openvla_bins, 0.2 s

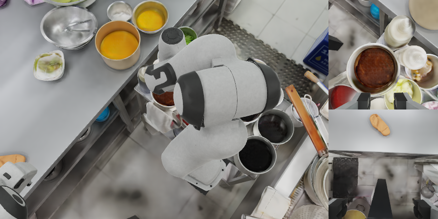R -441 258 913, 1 28 96, 59 -78 22, 78. L 23 -151 1225, -1 29 96, -1 -96 29, 26. Camera 1306, 0 -29 -96

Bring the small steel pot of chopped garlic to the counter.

128 128 128 128 128 128 255 147 133 142 127 125 118 87
